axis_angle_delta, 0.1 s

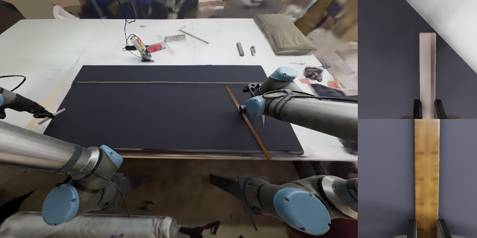R 466 -426 42, -1 -1 -100, 26 -97 0, 23. L 399 821 87, 0 0 -100, 69 72 0, 14. Camera 122 1 650, 43 2 -91, 2 -100 -1

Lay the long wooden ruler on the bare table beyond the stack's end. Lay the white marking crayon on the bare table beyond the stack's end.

right position: -3.5 -2.9 0.2; rotation: 0.01 -0.02 1.00 3.0; gripper: 0.0
left position: 1.4 6.5 -0.3; rotation: -0.61 0.38 0.70 0.1; gripper: 0.0
